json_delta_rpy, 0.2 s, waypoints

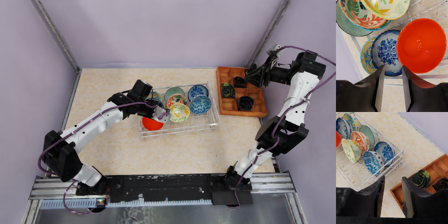R 383 -364 338, 59 74 -32, 78 -63 -2, 30. L 315 56 189, 33 -51 -80, -80 31 -52, 26. Camera -137 7 924, 51 -3 -86, -3 -100 2

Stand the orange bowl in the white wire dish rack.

{"right": {"position": {"x": 0.1, "y": 0.2, "z": 0.0}, "rotation": {"roll": 0.0, "pitch": 0.0, "yaw": 0.1}}, "left": {"position": {"x": -9.0, "y": 71.2, "z": 32.5}, "rotation": {"roll": 0.3, "pitch": 0.3, "yaw": 0.0}}}
